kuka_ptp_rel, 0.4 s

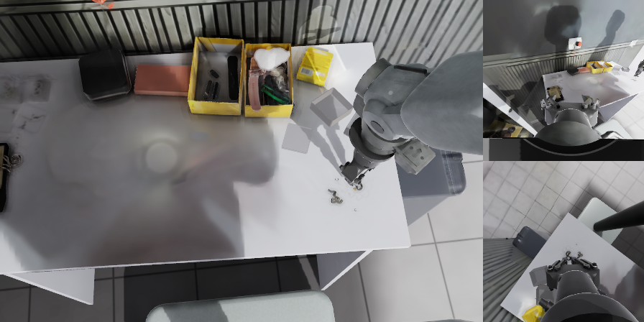R joints 75 73 -145 109 -51 31 8, 402 -232 28, 0 -1 -100, -63 78 -1, 15. L joints 133 -48 -112 -122 -52 35 49, 297 449 200, 75 -32 -58, -38 -93 2, 89. Camera 112 4 915, 36 -3 -93, -9 -100 0

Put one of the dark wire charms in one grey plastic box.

R: PTP_REL {A1 -0.64, A2 0.66, A3 0.62, A4 -3.34, A5 0.03, A6 2.10, A7 2.04}
R: GRIP(8.3)
L: GRIP(89.4)
